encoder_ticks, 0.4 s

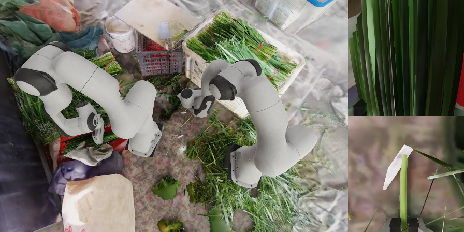R joints 49 65 -1 -108 -57 169 7, 304 98 12, 14 -10 -99, 59 80 0, 7. L joints 82 52 18 -138 65 168 -49, -96 601 72, -40 -26 -88, 74 48 -47, 70. Camera -208 81 1160, 34 9 -94, 28 -96 1
2604,2792,2041,819,1399,3969,2124,7,2982,2637,2248,476,2789,3960,1493,70

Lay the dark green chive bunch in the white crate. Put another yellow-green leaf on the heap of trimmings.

2600,2764,2045,796,1402,3965,2117,9,2988,2603,2233,458,2769,3937,1514,65
